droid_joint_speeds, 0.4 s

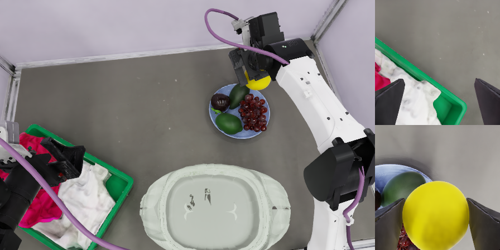R joints 9 129 124 -50 11 -10, 546 -259 130, 56 -10 -82, 19 -95 25, 74. L joints -4 58 51 -20 5 -16, 331 258 230, 87 -15 -47, -1 -96 29, 87. Camera 146 -3 757, 38 -5 -93, -13 -99 0

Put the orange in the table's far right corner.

[-0.42, 0.29, 0.10, 0.47, -0.27, -0.38, 0.61, 0.00, 0.00, 0.00, 0.00, 0.00, 0.00, 0.00]
